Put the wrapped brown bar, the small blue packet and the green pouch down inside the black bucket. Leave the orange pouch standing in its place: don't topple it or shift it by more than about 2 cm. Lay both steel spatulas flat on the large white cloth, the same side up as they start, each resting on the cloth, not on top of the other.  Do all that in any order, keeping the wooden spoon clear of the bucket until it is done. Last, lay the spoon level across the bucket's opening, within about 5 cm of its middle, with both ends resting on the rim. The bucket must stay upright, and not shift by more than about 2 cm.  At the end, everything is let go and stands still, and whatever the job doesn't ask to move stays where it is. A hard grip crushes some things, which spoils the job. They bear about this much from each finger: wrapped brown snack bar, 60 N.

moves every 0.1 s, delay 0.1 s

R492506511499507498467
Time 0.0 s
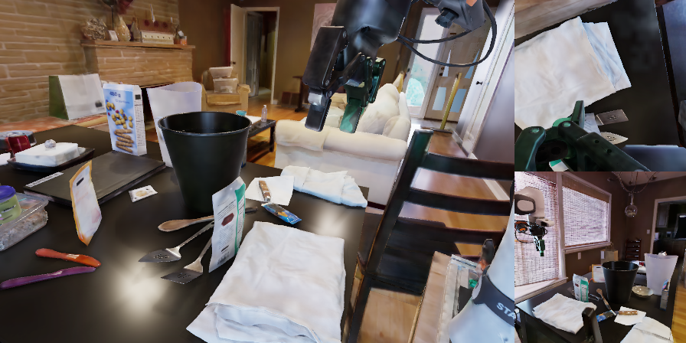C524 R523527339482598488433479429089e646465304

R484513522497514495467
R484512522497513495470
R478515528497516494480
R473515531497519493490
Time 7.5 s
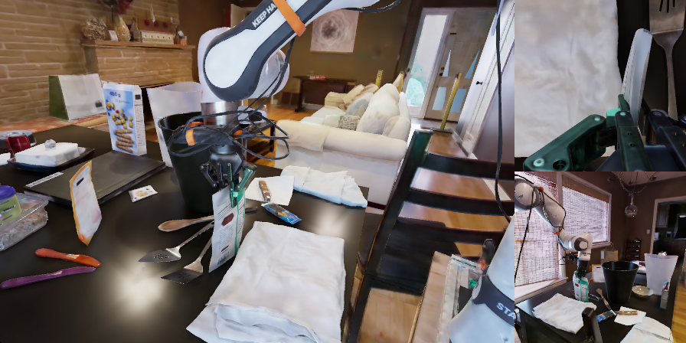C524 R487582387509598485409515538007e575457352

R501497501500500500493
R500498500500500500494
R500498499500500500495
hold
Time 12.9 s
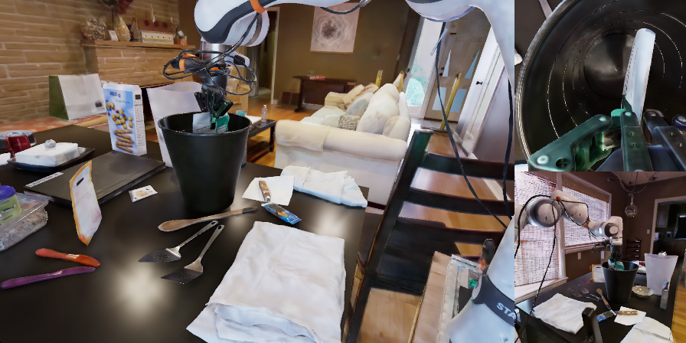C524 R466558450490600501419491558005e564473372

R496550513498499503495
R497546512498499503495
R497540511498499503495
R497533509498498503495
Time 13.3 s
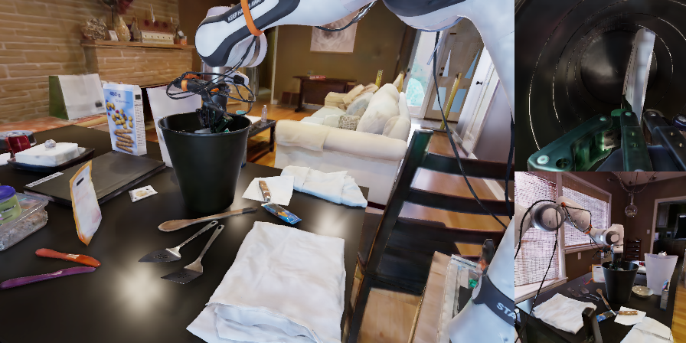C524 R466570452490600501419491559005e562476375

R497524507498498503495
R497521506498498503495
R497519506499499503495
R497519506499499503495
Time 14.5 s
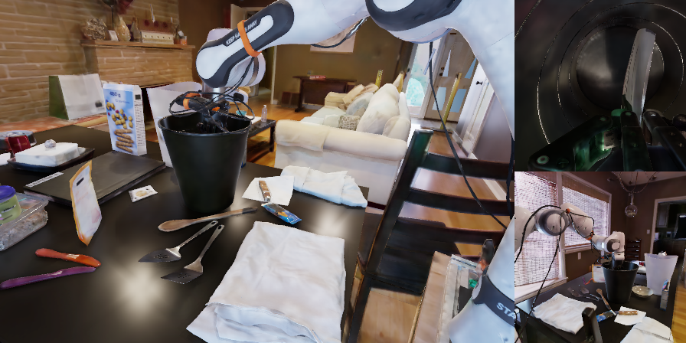C524 R466579454490599501419491558005e560481377

R497509505498499502495
R497509505498499502495
R497508505
R497506505
R497503503
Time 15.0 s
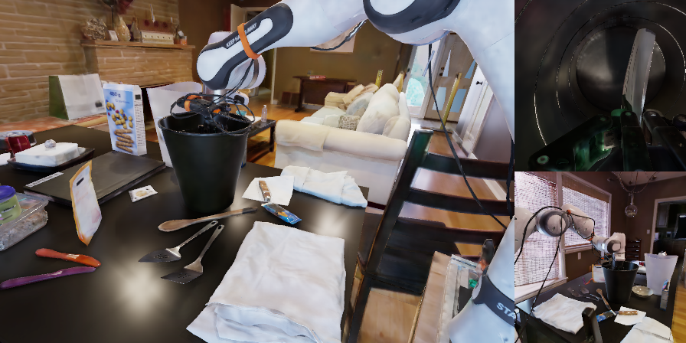C524 R466581455489599499419491558005e560482378

R497500502
R498498501
R499498500
hold
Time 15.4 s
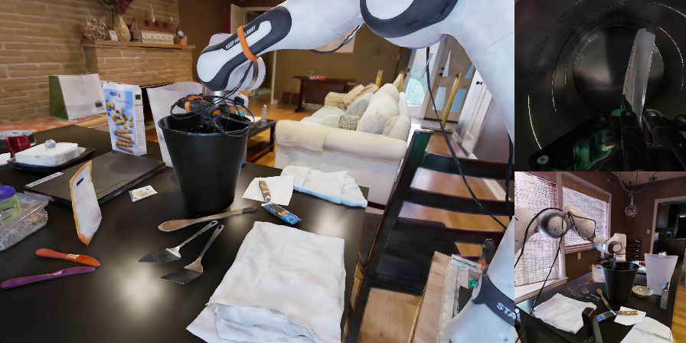C524 R465581456488599499419491558005e559483379

hold
hold
hold
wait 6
R502500499501500500527
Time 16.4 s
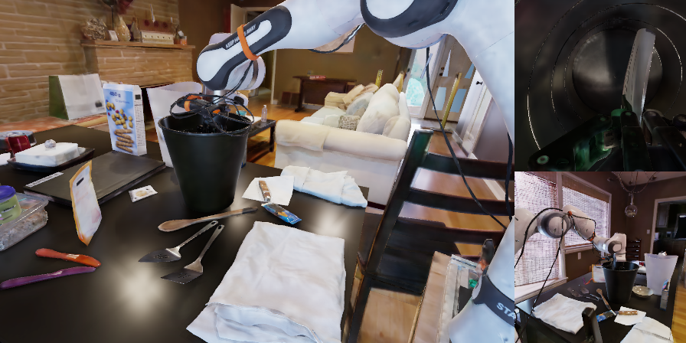C524 R465581455488599499419491558005e559483379

R502500499501500500527
R502500499500500500526
R502500499500500500516
R502500499500500500506
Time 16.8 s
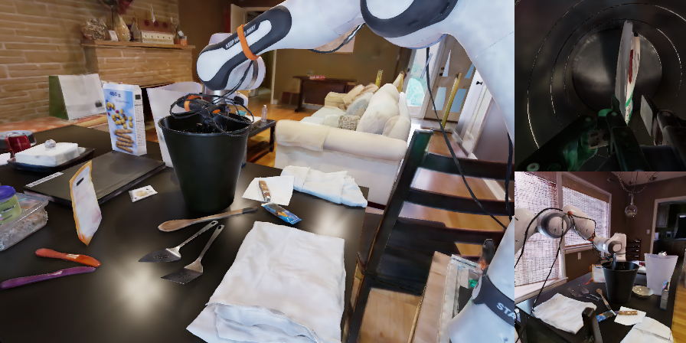C524 R465581456488599499419490558033e559483379

R502500499
hold
hold
hold
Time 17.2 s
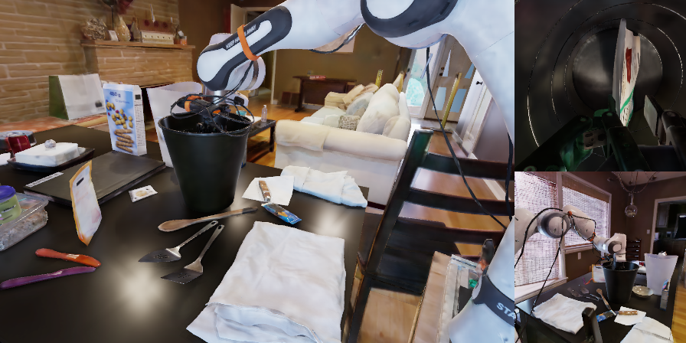C524 R465581455488599499419491558032e559482379

hold
hold
hold
R502487498
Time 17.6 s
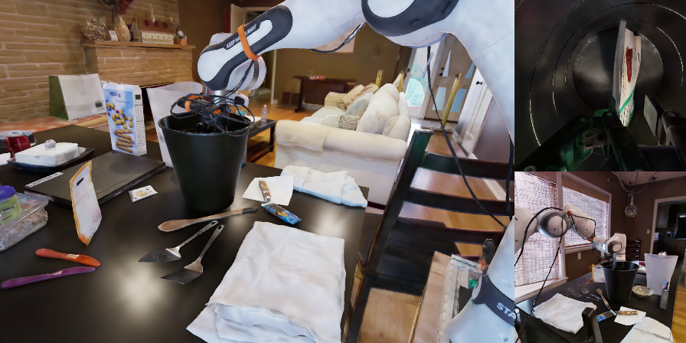C524 R465581455488599499419490558032e560481378

R504475497
R505461495
R507452493
R508446491499500498508
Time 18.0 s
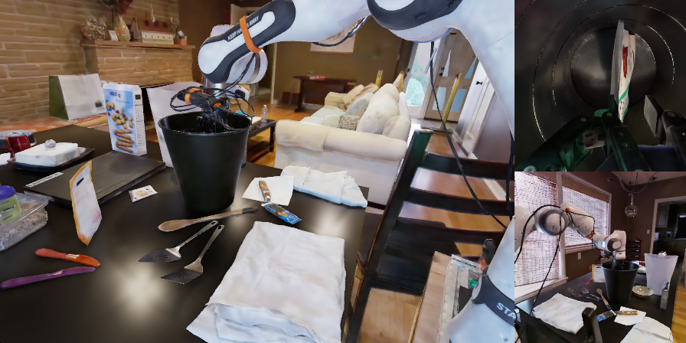C524 R465571456486599501419488557033e562478376

R508444491498500498508
R506440492498500498507
R504437494
R501455497
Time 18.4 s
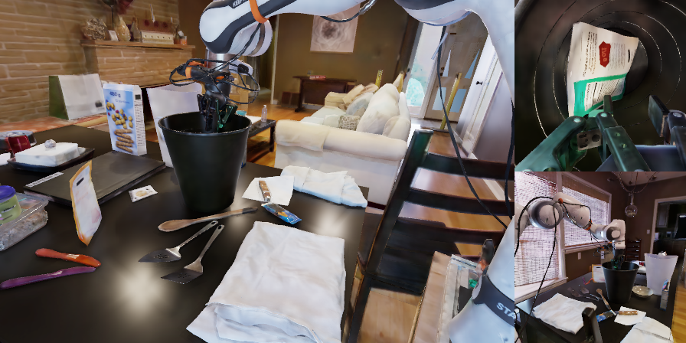C524 R467555454487599502418488557040e565473373

R499474498497501499500
R497492498497501499500
R496502498497501499500
R496504499497501499500
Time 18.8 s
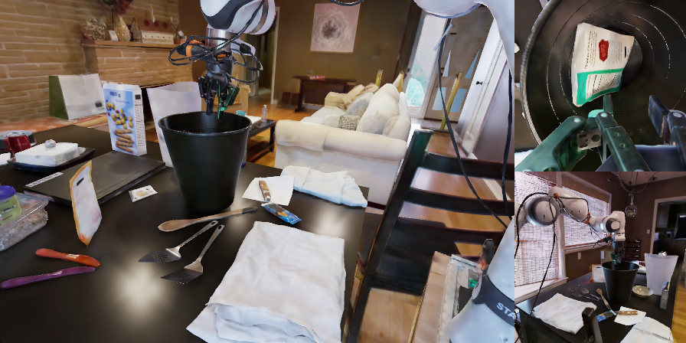C524 R468547454487599502418488557040e566471372

R496504499497501499500
R495502500
R494500501
R495499502
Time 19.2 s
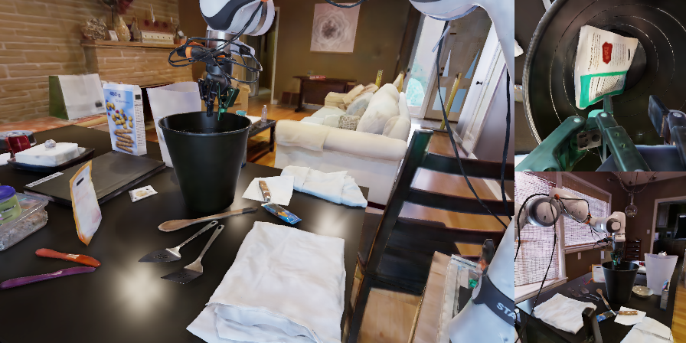C524 R468549453488599500418490557040e565472372

R497499501
hold
hold
hold
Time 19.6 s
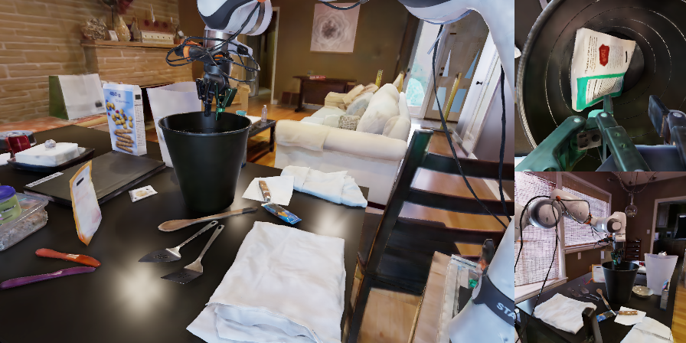C524 R467548453488599499418490557040e564473373

hold
hold
hold
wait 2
R501494485501497499516
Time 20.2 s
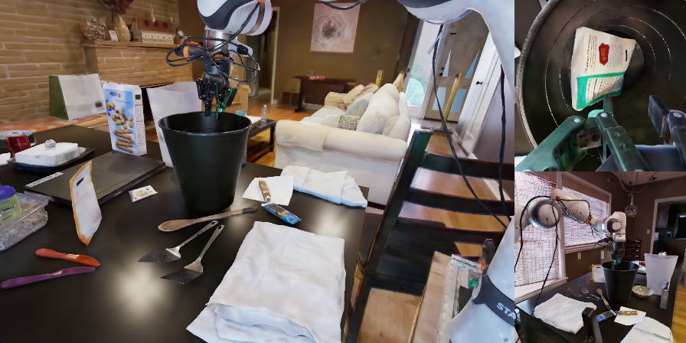C524 R467548454488599500419490558040e564473372

R500488472501495498516
R501483459502492497513
R505485465502493497500
R508486462503493497500
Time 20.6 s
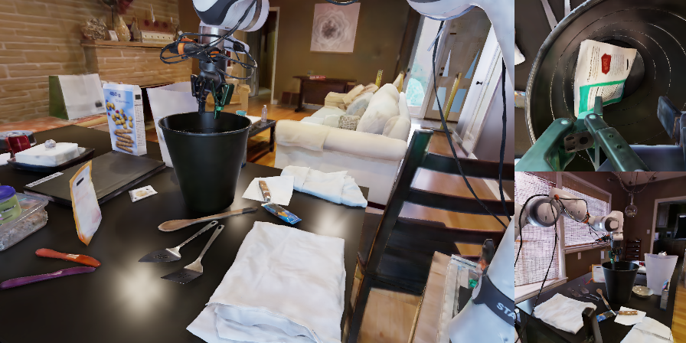C524 R464545446489599499416491554056e564471369

R511490460503492496500
R512492455503491496500
R511494450504489496500
R510495449504488496500
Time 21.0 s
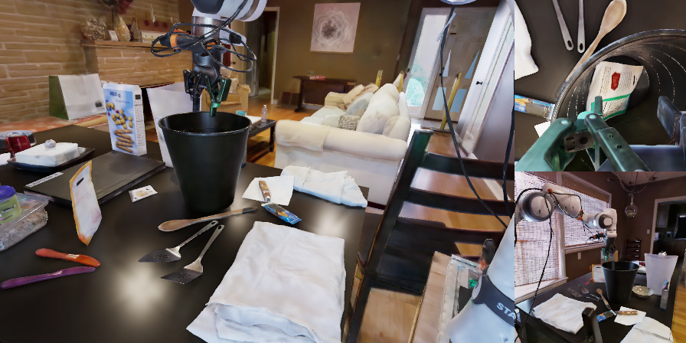C524 R463542434491600498413493549056e567466363

R510496449505488496500
R510502451505488496500
R511508453505488497500
R510511461505489498500
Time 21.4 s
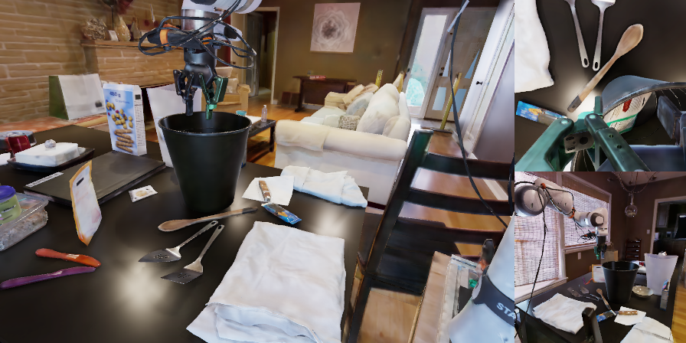C524 R464542416495600497408496540056e570461356

R510521466505490498500
R510528470506490499500
R509528477506491499500
R509534482505492499500
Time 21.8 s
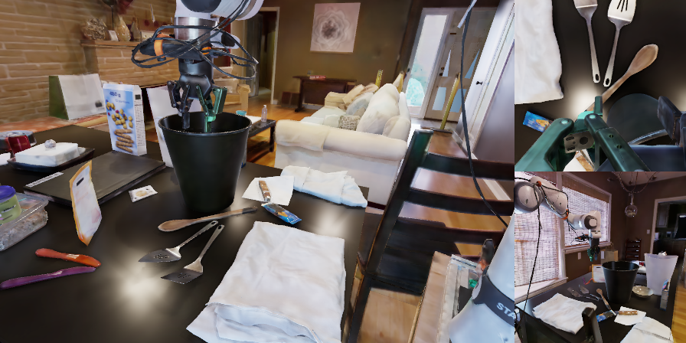C524 R465548407497600497406498535056e571459353

R509537486505493500500
R509540489505493500500
R508544490505493500500
R507546490504493500500
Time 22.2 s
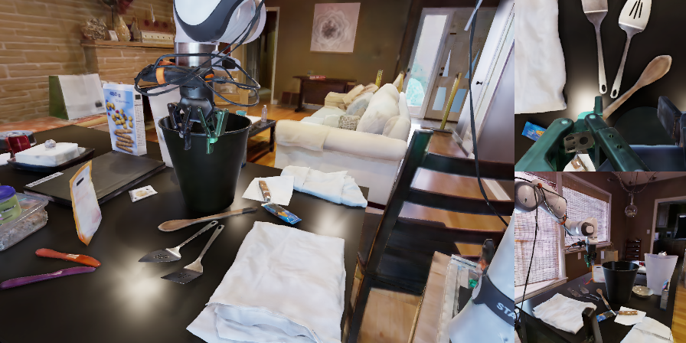C524 R467560402498600497406499533056e571459352

R505548490504494500500
R503535494504494501500
R502536494504494501500
R501537494504494501500
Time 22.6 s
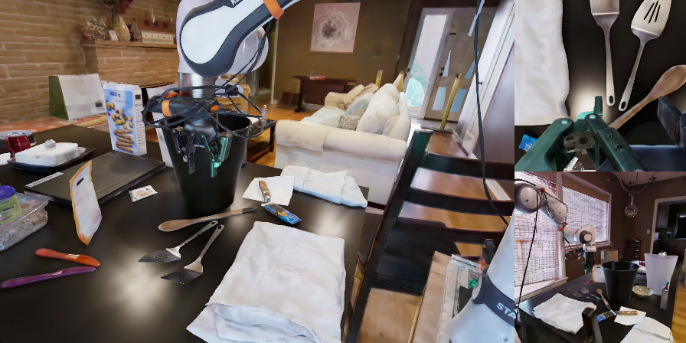C524 R469572399499600497405500531056e569460353

R502543492504494500500
R500534494504495500500
R500537494504495501500
R500539495504496501500
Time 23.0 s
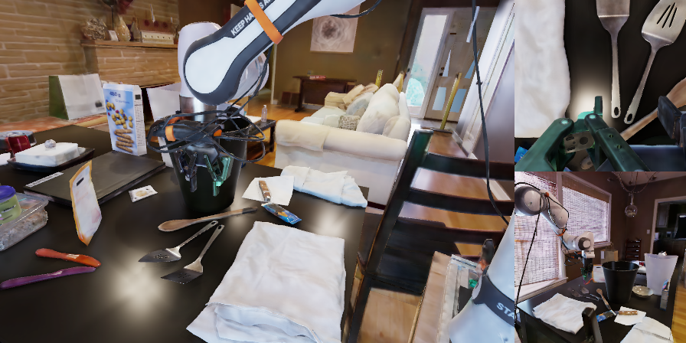C524 R470583397501600497404501529056e567462355

R500541495504496501500
R500534495503496501500
R499530497503496501500
R498525499504496501500
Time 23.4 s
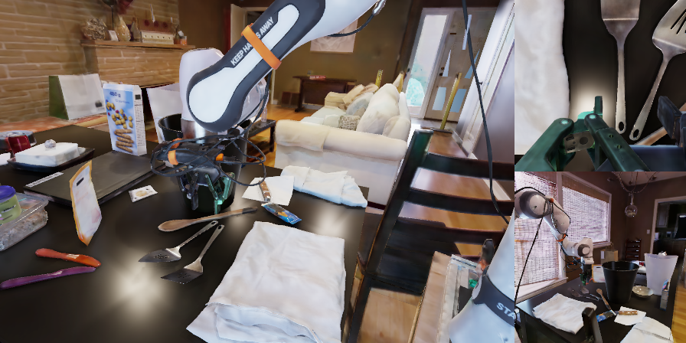C524 R471594395501600497404502528056e563465357

R498522500504496501500
R498519499504497502500
R497517499504497502500
R497514499504497502500
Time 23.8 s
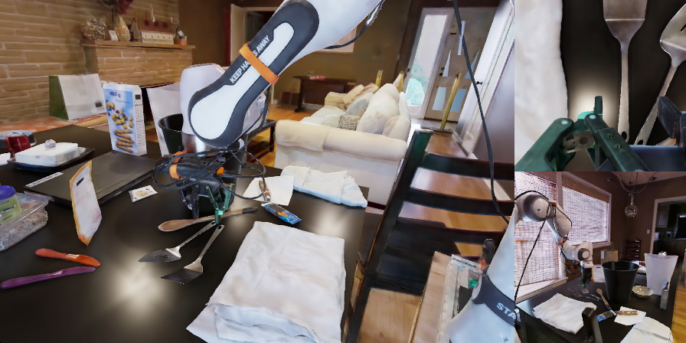C524 R471600395501600497404502527056e561467358

R497512499503497502500
R497511499503497502500
R498511500503497501500
R498511500503497501500
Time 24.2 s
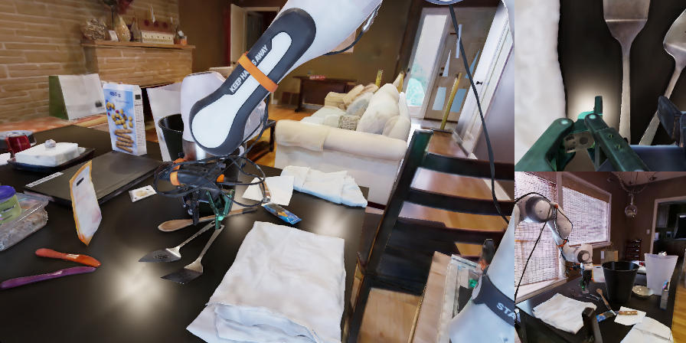C524 R471603394501600497404502527056e560468359

R497508500504497502500
R496505500504497502500
R496503500504496502500
R497502499503496502500
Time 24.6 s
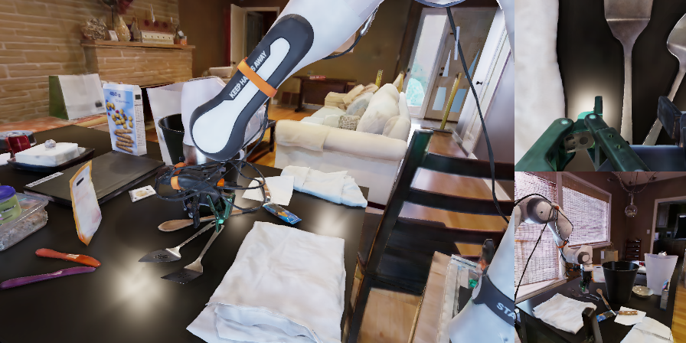C524 R471604394502600497404502527056e559469359

R497501500503497502500
R497501500503497502500
R498501499503497501500
R499501498
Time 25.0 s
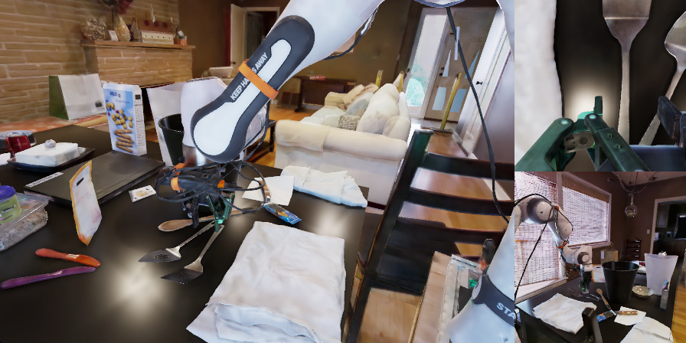C524 R471605395500600499403501525056e559469359

R500500498
hold
hold
hold
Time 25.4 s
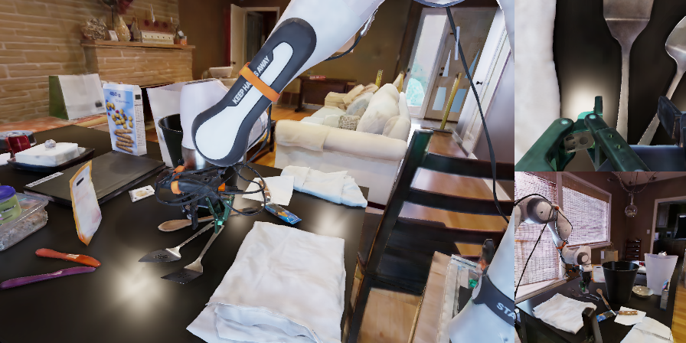C524 R471605394500600500403500524056e559469359

hold
R500511500500500500486
R499520500500500500486
R499527499500500500489
R498530500
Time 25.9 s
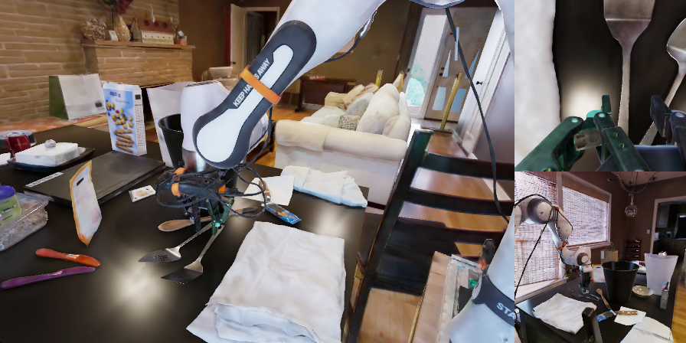C524 R471608394500600500403500524042e558470359

R498528501
R497523502
R497518503
R496512503
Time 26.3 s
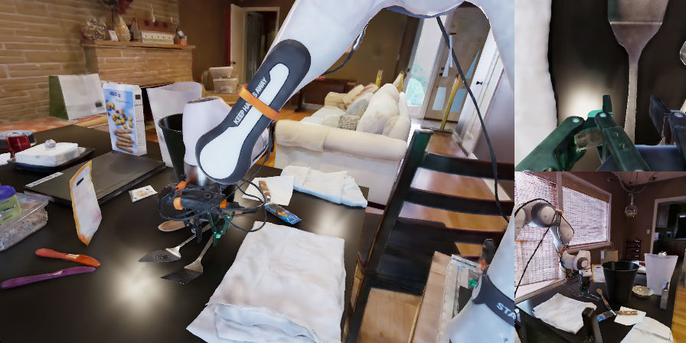C524 R471615393500600500403500524042e555473361

R495511504
R495511504
R495512504
R495513504
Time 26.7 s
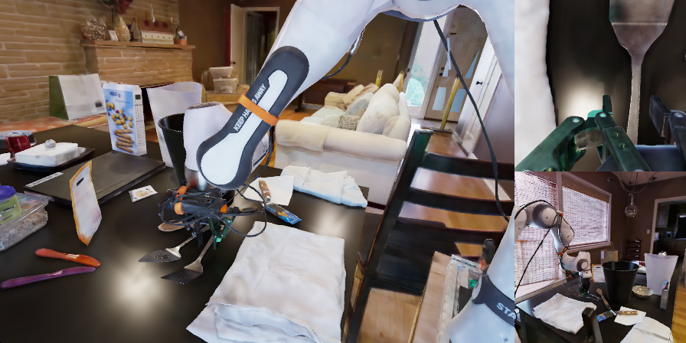C524 R471617393500600500403500524042e554474362

R495512504
R495509504
R494506505
R494504505
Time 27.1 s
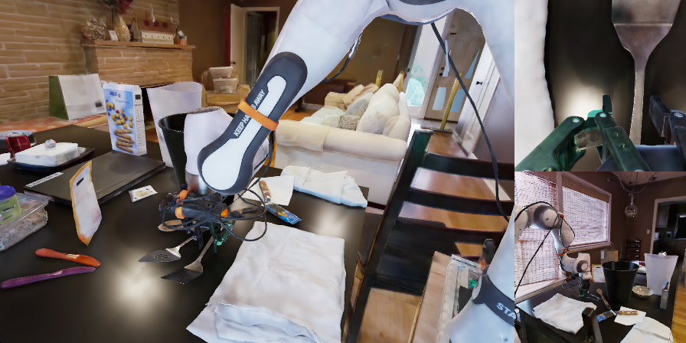C524 R472619393500600500403500524042e553475362

R494504505
R495504505500500500460
R496504504500500500460
R497503502500499500461
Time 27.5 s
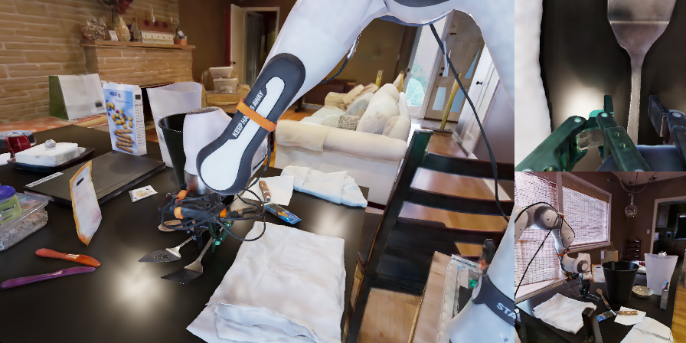C524 R471619394500600500403500524029e553475362

R498502501500499500471
R499501500500499500481
R501500499500499499489
R502500499499499499489
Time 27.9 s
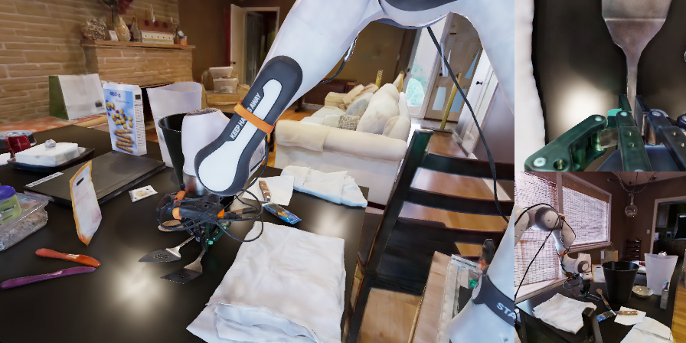C524 R470620394500600501403499524011e552476362

R502500499499499499489
R502500499
R502500499
R502500499
R502500499
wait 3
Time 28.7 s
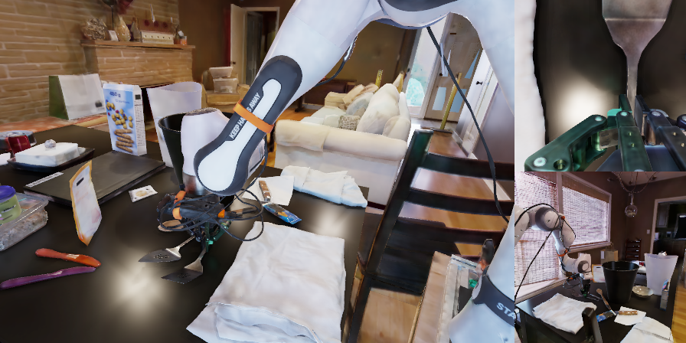C524 R470619394500600500403500523011e552476362

hold
R503484499
R504467499
R516454499499502501490
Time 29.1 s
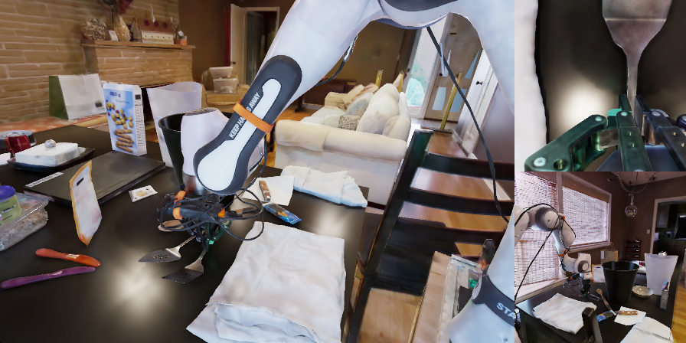C524 R471619394502600500403501523011e554475362

R527443499499503502490
R540445496499503502490
R550452494499502502490
R553460491499502502490
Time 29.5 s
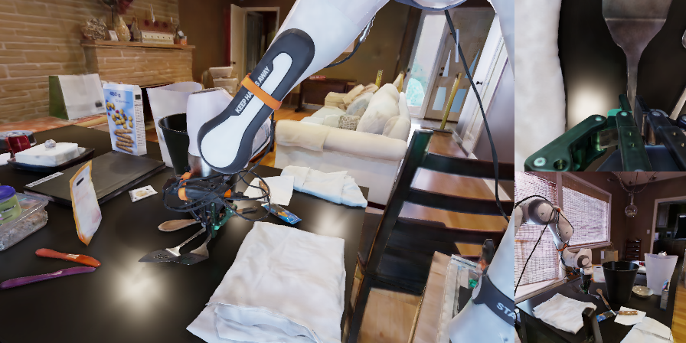C524 R477607396501600499403501525011e560468359

R556469488499502502490
R556474487499503502490
R556477486500503503490
R542481488501502504490
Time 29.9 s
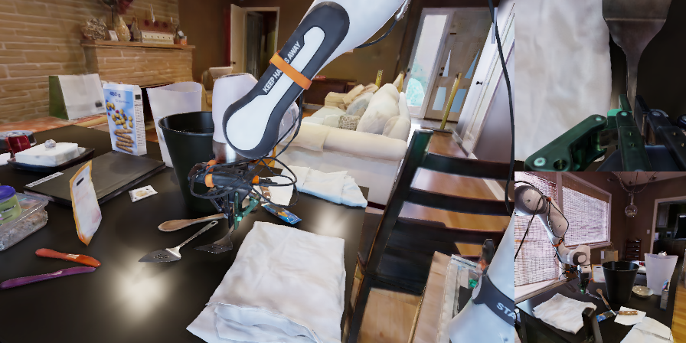C524 R492601394503600497404503526011e570460354

R540484488501502504490
R541487486502502504490
R546489485502502504490
R537490489502502505490
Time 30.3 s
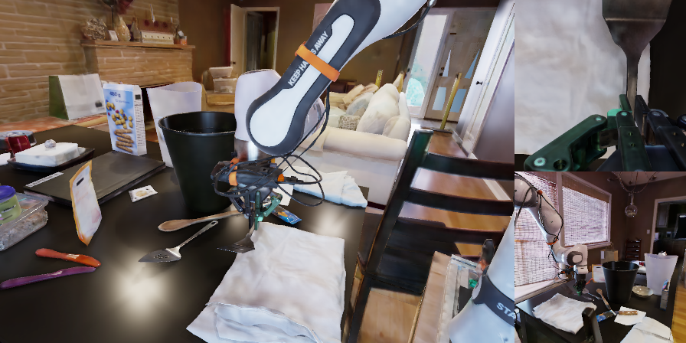C524 R503600391503600496404504527011e577455350

R539491488503502505490
R540493487503502505490
R545495485504502504490
R537495488504502504490
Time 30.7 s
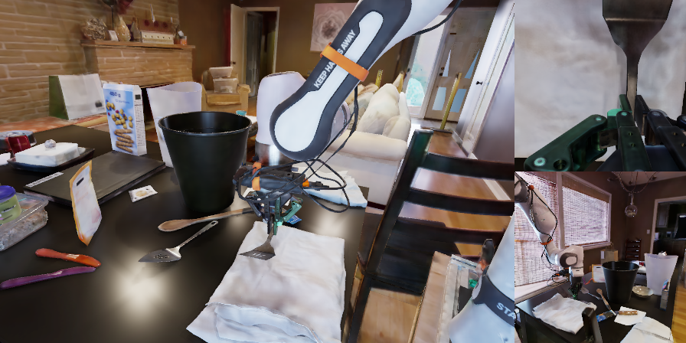C524 R514601387503600496404504528011e583453346

R538498489504502504490
R539501490504502504490
R537502491504502504490
R534507493504501504490
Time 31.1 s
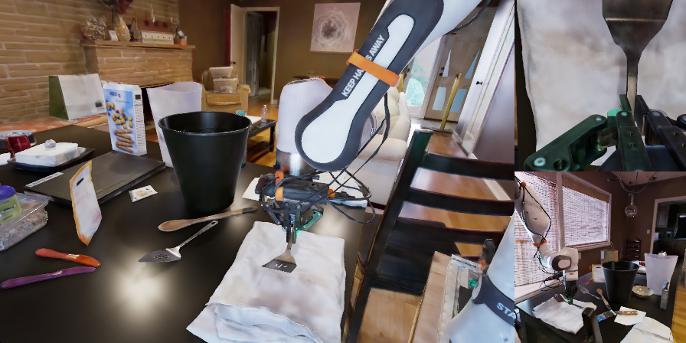C524 R525603383504600497404505529011e587451343

R528510495504501504490
R523511497504501504490
R515506500503501504490
R508507502503500504490
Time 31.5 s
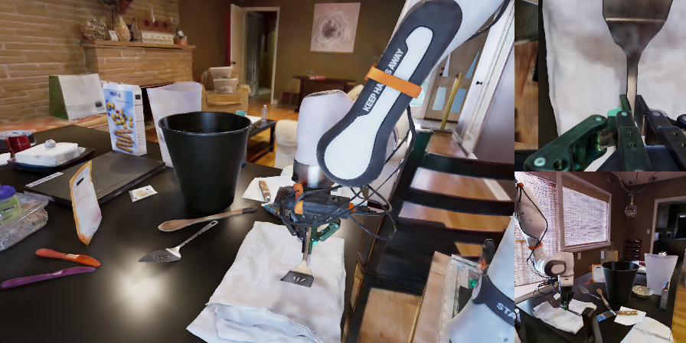C524 R533607380503600497405504530011e588451342

R503509505503500504490
R500510505503500503490
R500511505503500503490
R500510506503500503490
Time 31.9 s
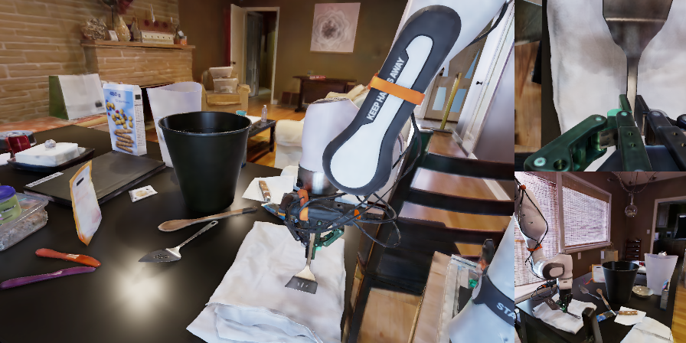C524 R534610379503600497404503529011e587451344

R499509506503501503490
R499509506503502503490
R498508506503502503490
R497505506503502503490
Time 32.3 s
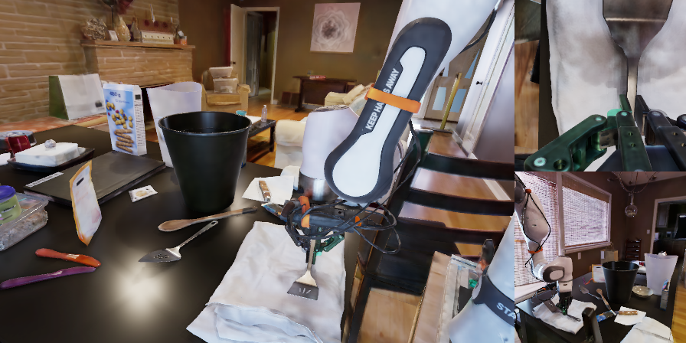C524 R534614379502600497404503529011e584453347

R496501505503502503490
R496499505503502503490
R495497506503502503490
R495496506503502503490
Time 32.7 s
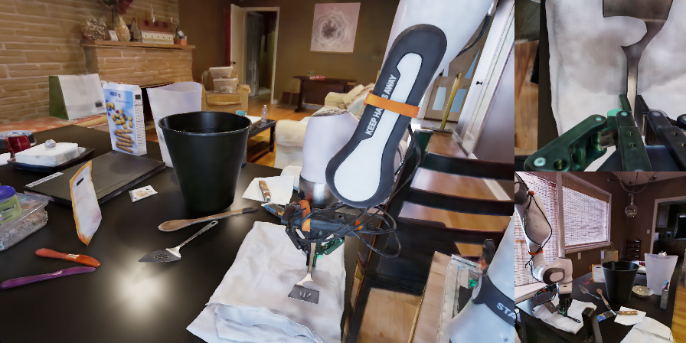C524 R535615379503600497404503528011e583453348

R495496506503502503490
R497497505503502502490
R499498503
hold
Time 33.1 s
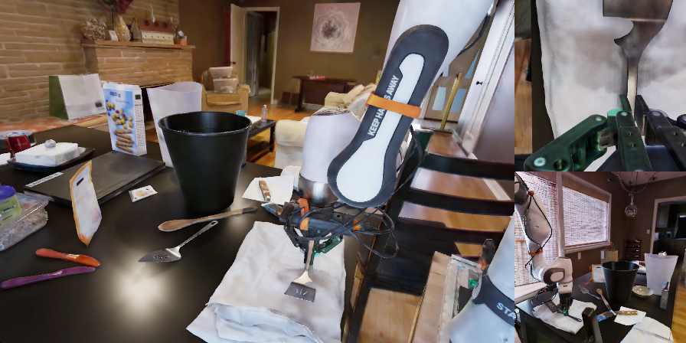C524 R533614381501600500405501530011e583453348

hold
R501499498
R501499498
R501499498
R501499498
R501499498
